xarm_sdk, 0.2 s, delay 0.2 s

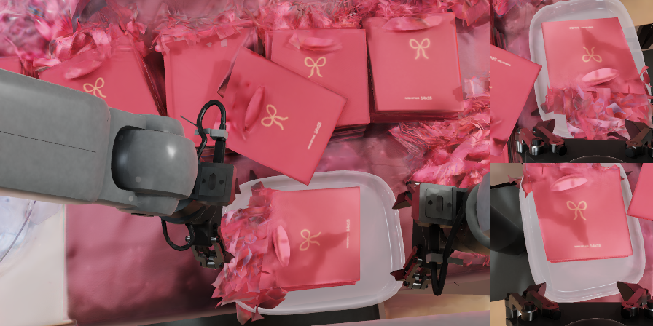R 237 -200 123, 4 21 -98, 99 -17 1, 89. L 278 14 120, -5 -31 -95, -98 18 -1, 88. Camera 112 13 1066, 26 -2 -97, -9 -100 0
right.set_servo_cartesian([237.2, -199.6, 122.9, 179.5, -12.6, 80.4])
right.set_gripper_position(845)
left.set_servo_cartesian([278.3, 13.6, 120.5, -179.6, -18.3, -100.5])
left.set_gripper_position(840)

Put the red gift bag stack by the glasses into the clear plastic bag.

right.set_servo_cartesian([241.5, -197.8, 123.0, 179.0, -12.7, 80.1])
right.set_gripper_position(463)
left.set_servo_cartesian([280.0, 20.0, 121.6, -179.6, -19.1, -99.5])
left.set_gripper_position(850)
